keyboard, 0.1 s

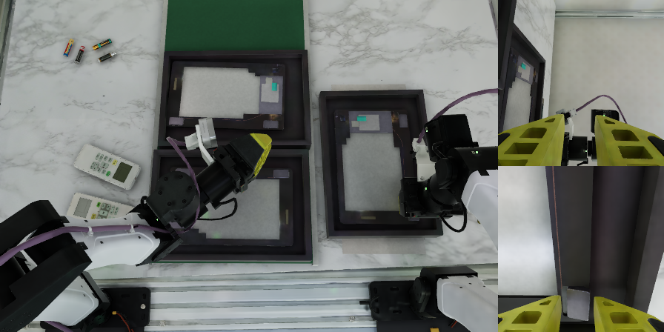R 295 816 173, 0 100 -1, 100 0 -1, 22. L 11 692 260, 76 3 65, 2 -100 1, 20. Camera 856, -2 95 30, 100 3 0

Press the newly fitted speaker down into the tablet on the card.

R> d1 x1
